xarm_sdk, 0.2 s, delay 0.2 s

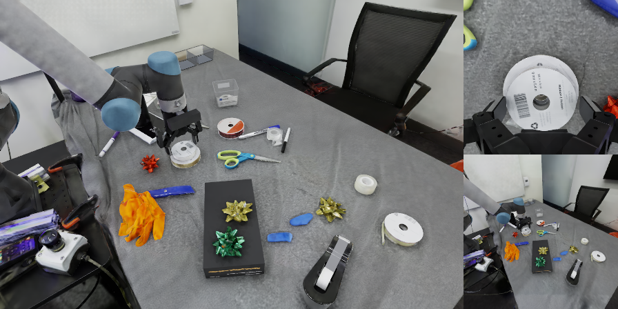R 497 -77 47, -1 0 -100, -100 2 1, 85. Camera 271 -725 601, 40 63 -67, 82 -58 -5
arm.set_servo_cartesian([497.4, -76.9, 47.4, 179.6, 0.0, -91.3])
arm.set_gripper_position(848)

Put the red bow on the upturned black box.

arm.set_servo_cartesian([420.7, -51.7, 80.2, 180.0, 0.0, -97.9])
arm.set_gripper_position(850)
